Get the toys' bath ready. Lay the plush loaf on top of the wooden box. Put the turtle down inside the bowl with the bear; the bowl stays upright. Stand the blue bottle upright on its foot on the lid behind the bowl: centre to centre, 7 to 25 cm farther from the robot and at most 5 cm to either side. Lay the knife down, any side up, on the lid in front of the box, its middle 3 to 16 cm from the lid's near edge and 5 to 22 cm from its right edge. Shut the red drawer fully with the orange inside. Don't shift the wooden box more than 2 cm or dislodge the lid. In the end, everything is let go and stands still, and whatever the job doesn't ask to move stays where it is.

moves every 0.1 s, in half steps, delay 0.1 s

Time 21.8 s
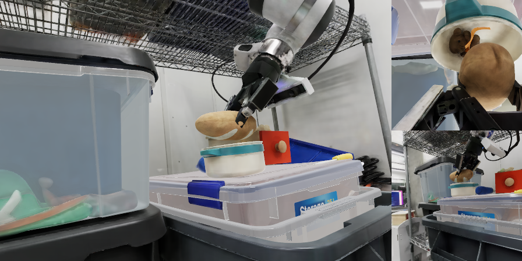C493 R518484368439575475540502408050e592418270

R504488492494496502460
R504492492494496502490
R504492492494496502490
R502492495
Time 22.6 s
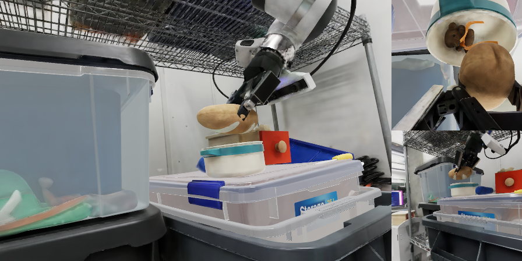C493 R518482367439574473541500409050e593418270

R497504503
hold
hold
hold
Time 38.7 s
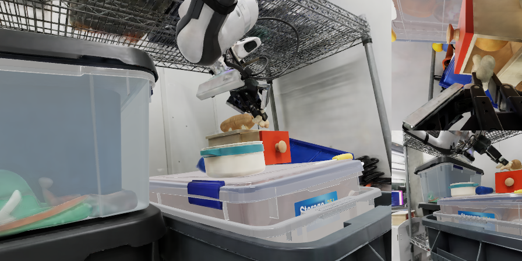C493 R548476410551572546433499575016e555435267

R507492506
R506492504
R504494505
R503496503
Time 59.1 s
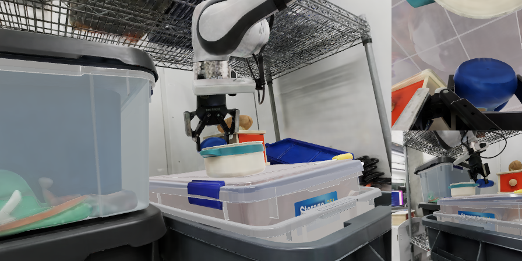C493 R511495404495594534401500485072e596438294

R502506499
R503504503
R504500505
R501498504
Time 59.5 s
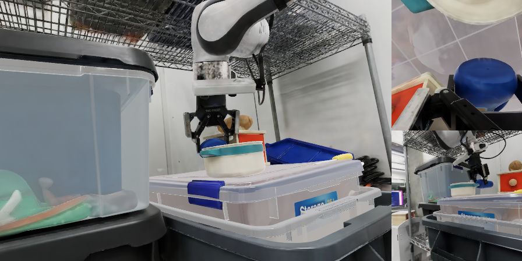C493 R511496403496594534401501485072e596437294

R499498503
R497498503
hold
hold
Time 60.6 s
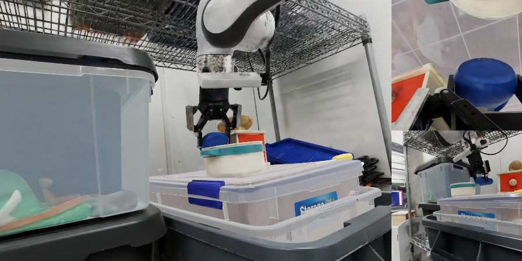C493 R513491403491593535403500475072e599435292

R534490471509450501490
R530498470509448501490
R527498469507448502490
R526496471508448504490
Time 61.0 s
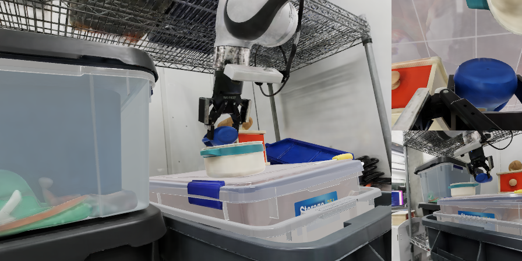C493 R518489400482592536412502452072e609430288

R526494473508446504490
R528492477506446504490
R527492480506446504490
R526492484504446505490
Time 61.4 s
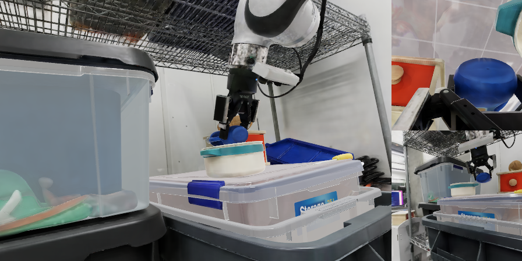C493 R524490397475591532428505431072e618429286

R526492489503444508490
R526492490500444506490
R531492491498444505490
R535494491497444503490
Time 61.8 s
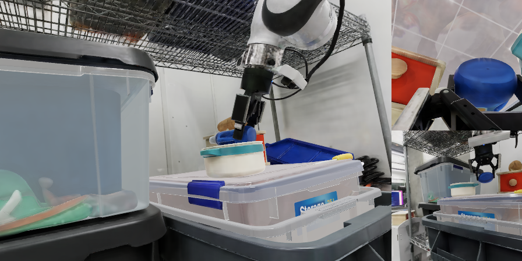C493 R530491396469591526449507414072e625432286

R537490497495446504490
R539488503495446504490
R541488506494446502490
R542490510494446502490
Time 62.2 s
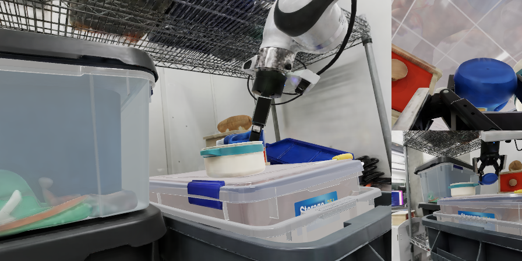C493 R537493395466593516475507404072e630436289

R543492514494446502490
R541494519493446505490
R540496522493448505490
R539500526493448505490
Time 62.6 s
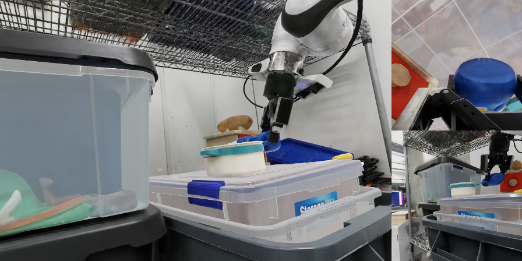C493 R545495396467594505502506400072e631442293

R541504530493448505490
R545512535492448503490
R543516537492452503490
R532514535494466502490
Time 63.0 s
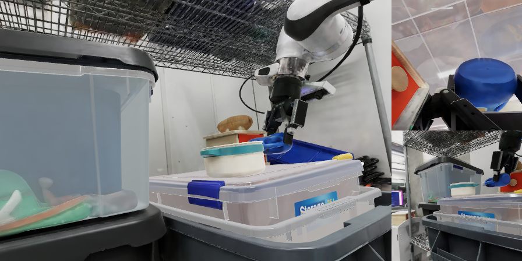C493 R551497398468594493530503405072e629447297

R526518531497476503490
R523522528498482501490
R524524525498486501490
R523522523498488501490
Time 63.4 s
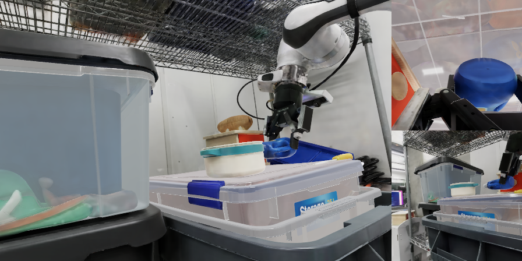C493 R554500400468594486543501410072e625452301

R523520522498492501490
R522518520497492499490
R522518520497494499490
R521518518499494498490
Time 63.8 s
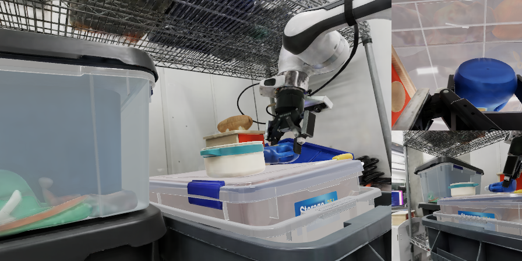C493 R555503401469594484549501413072e623454303

R520516518
R516510515
R516506513
R516504513
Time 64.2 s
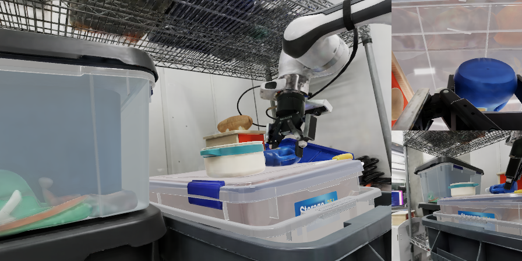C493 R556505402470594483551501414072e623455304

R516502513
R516502513
R510502511
R505500507
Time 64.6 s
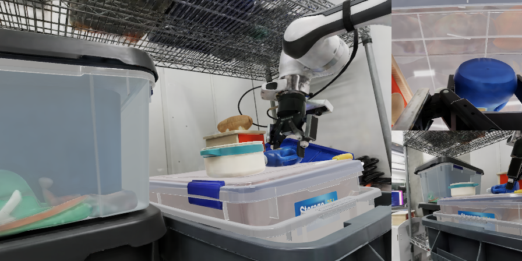C493 R558505403471594483551500414072e622456304

R499500504
hold
hold
hold
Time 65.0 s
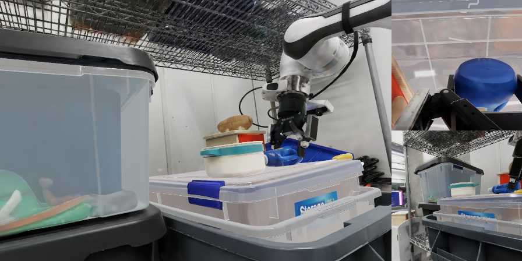C493 R558505404470594483550500414072e621457305

hold
hold
hold
R499500498500498500514
R499500498500498500509
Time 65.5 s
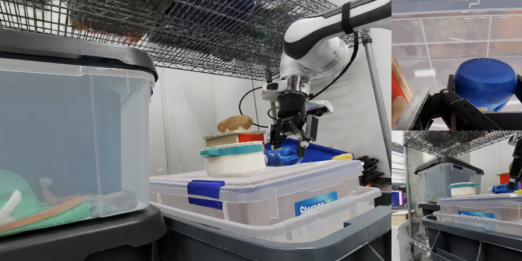C493 R558505404470594483550500414072e621457305

R502468499504498494509
R507434502509498488500
R495426493519496476500
R484428485527496464500
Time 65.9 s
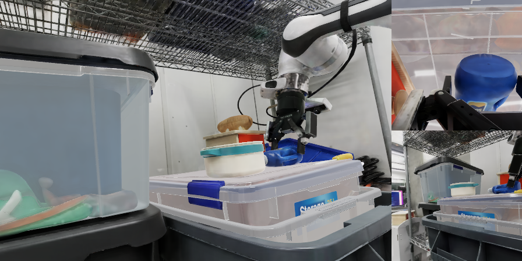C493 R557502404472595485551501414080e620456304

R470450470533498456487
R460472461538500452487
R452494456539504450475
R452510451539506450485
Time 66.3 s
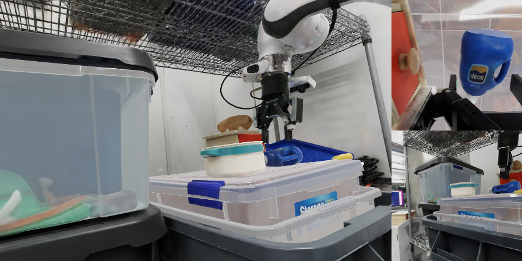C493 R550494401489599498555504417068e617447301

R476514464529508462486
R482512473524510466481
R488506485521512469487
R486502490519512470489
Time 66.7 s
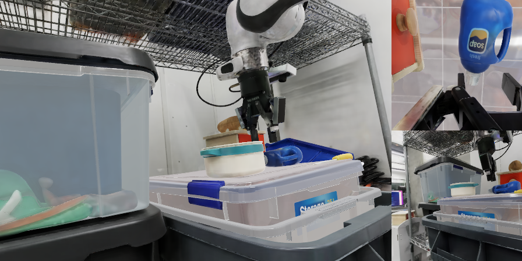C493 R541494394508599511556505417046e613440297

R484498491516512473500
R489494493512512474500
R497490499511512477500
R504486505508512480500
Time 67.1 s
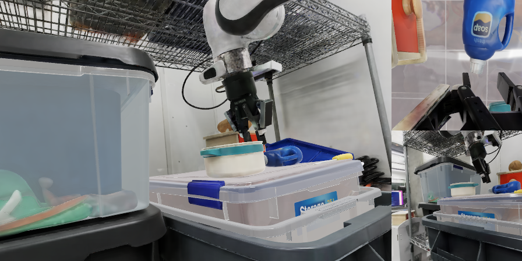C493 R535494393519597517555504416040e606439296

R505484509506512483500
R505484509505512483500
R503484508505512485500
R501486508505510485500
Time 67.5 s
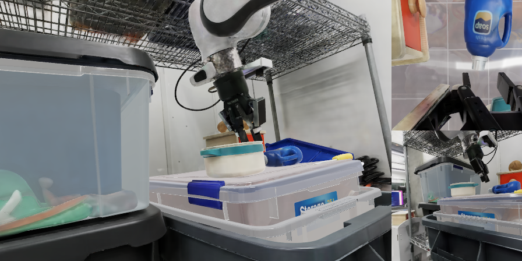C493 R534493393526595518553501415040e600439296

R505492507505510490500
R509496507502510495500
R513498506501508497500
R515500507501508497500
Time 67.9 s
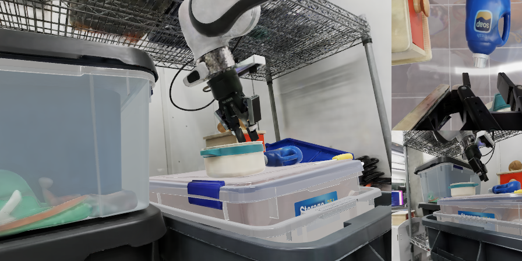C493 R532492393530593519553500415040e595440296

R515500505501508497500
R512502504501508497500
R510502503502506499500
R504500501
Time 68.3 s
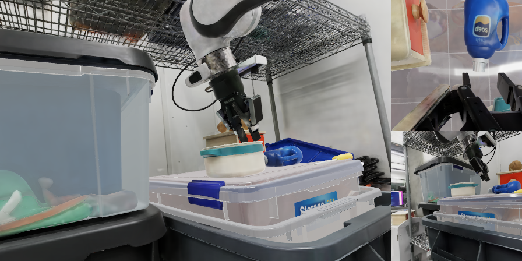C493 R534492394531593519551500414040e595440296

hold
hold
hold
R506518500
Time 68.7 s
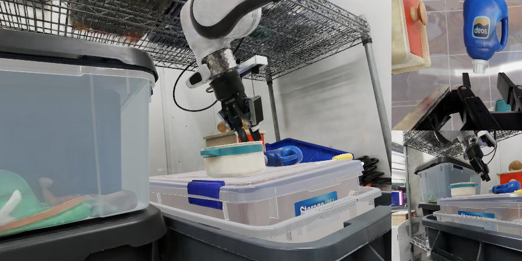C493 R534492394532593519550501413040e595440296

R511536500500498500500
R513548502
R512556504
R511554507
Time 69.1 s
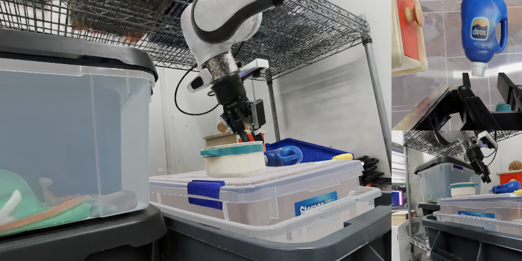C493 R535495394533593518549499413040e595440296

R510548509501496504500
R509540507501494504500
R507534506503494503500
R502526506503496503500
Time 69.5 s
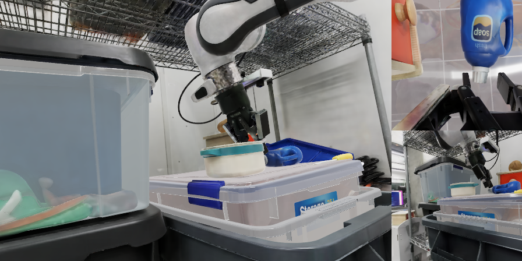C493 R537500394534593517549498413040e597441297

R500520506503496503500
R498514505504496505500
R498512505504496505500
R498512505504496505460
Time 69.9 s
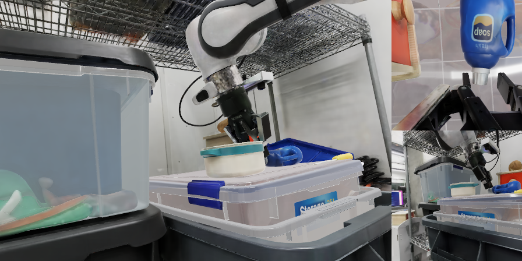C493 R538502395534593517549498413040e598441297

R499512504503496503460
R501508502503496503463
R500504500503498501472
R499500498503498501479
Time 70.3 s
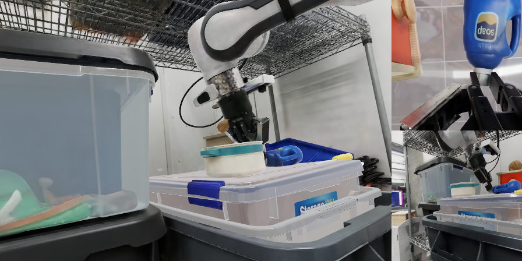C493 R538503395532593518550500414021e599441297

R500500500502498499479
R500490500500500500479
R500480500
R500464500
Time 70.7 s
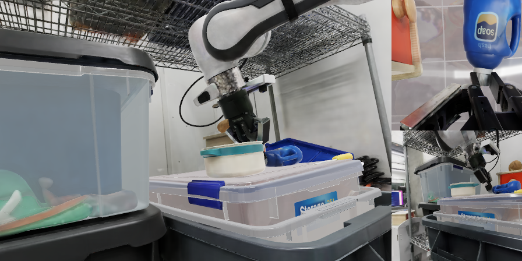C493 R537503395531593519551501414021e600441297

R500450500
R502436499
R504426499
R505440496
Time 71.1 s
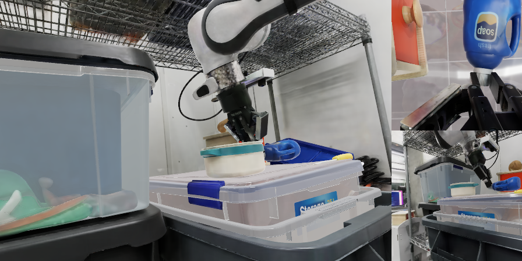C493 R537498396531593522551503414021e600439296

R504458492492500496490
R500476489490500497490
R498488488490498497490
R498490490490498497490
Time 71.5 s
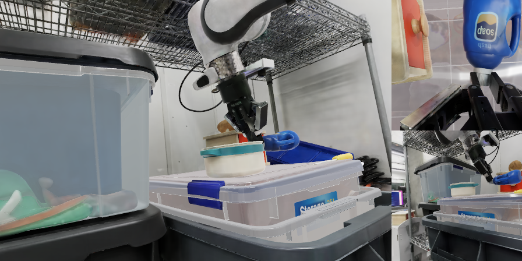C493 R538493396531592523550504414021e599438295

R500490489490500497490
R500490494491500499490
R499492498494502502490
R501496504
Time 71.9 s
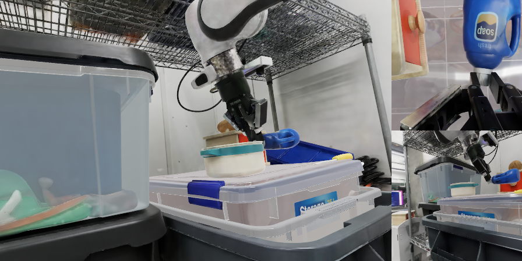C493 R537492395532592520551501414021e598438295

R502502506
R502504506
R501504502
hold
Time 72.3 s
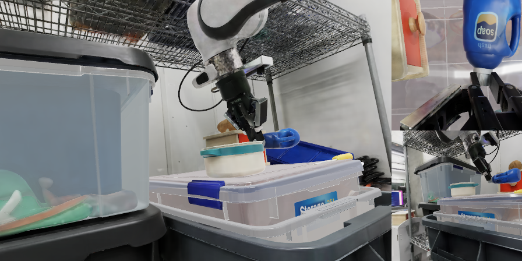C493 R538492395532593519551500414021e597439295

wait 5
R501486496508502505490
R499474492516506513490
R498482488524508525490
R502496482529512532490
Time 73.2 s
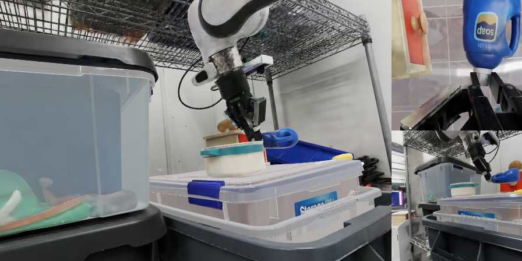C493 R536490395528594521549505413021e600438295

R506510476528512537490
R506518470527514539490
R497512469524512542490
R491502469520512544490
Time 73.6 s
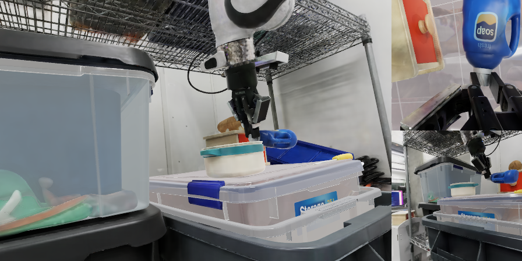C493 R535488395510594532541525412021e613432290

R482488473515510546490
R475478477509510548490
R468472482503510550490
R458468485500508553490
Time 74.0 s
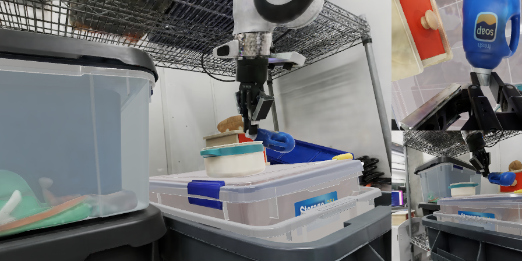C493 R533485394491592538528539412021e624430285

R449468489495508555490
R444468493493506556490
R440470494489506557490
R439468497487504558490
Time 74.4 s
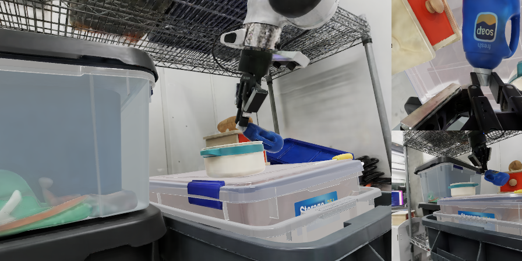C493 R528479395471588537514542410021e630432285

R440468499485504559490
R441468502485504559490
R442470504485504559490
R440472505485502559490
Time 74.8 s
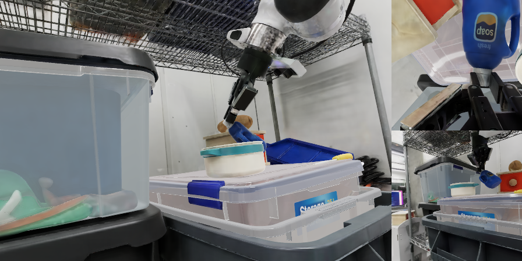C493 R521476396450581532501538407021e634439289

R437474504485502559490
R437476502485500559490
R437478502486500561490
R439480501486500561490
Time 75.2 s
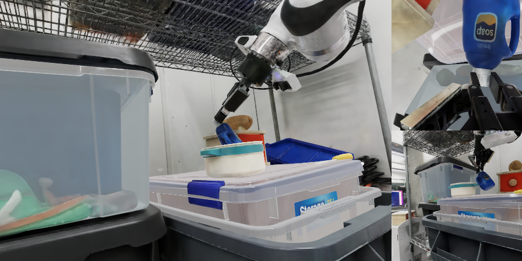C493 R515475398432568528490529405021e638448294

R441484500487500562490
R444488497488500560490
R457488492491500546490
R467492491494500536490
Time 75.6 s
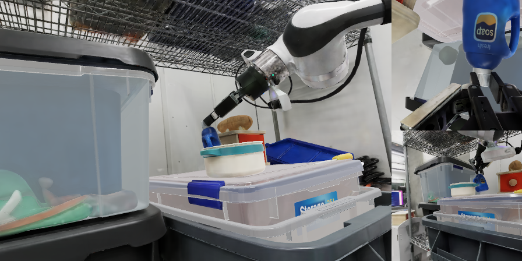C493 R508477400417551524483518403021e640461300

R475492490498500530490
R481490490501500525490
R483492489502498523490
R485492488503498520490
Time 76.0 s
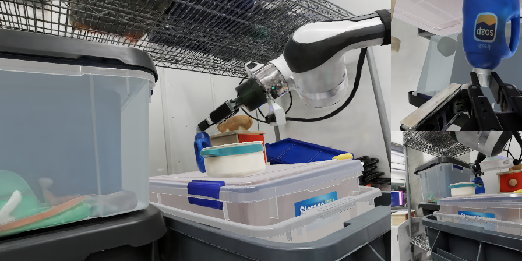C493 R504479401412542523480512403021e640469302

R486492490505498519490
R485498488504498518490
R486498486505498515490
R490496484506498511490e508510499
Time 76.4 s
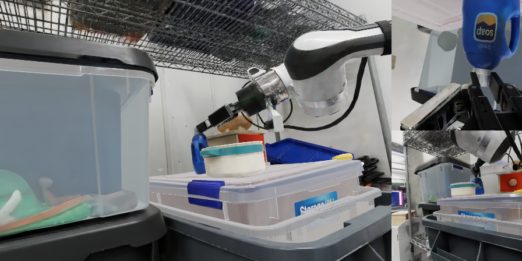C493 R503480402409536523479509403021e640474303

R491496482505498507490e508504497
R494496483506498504490
R494496483506498504490
R494496483506498504490
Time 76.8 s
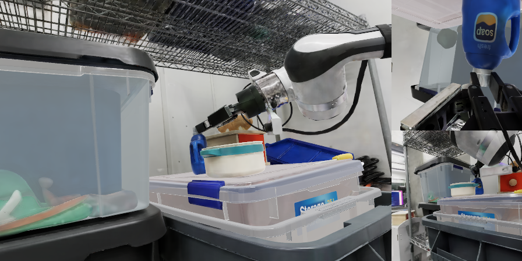C493 R503480402408533523479509403020e640475304

R497496486
R500496489
R506496493
R508496497
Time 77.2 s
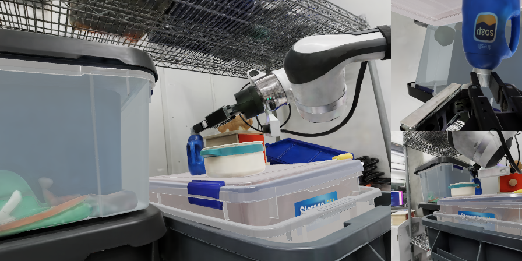C493 R501480400408531523480510403020e640475304

R508496499
R507496502
R505496502
R503496501
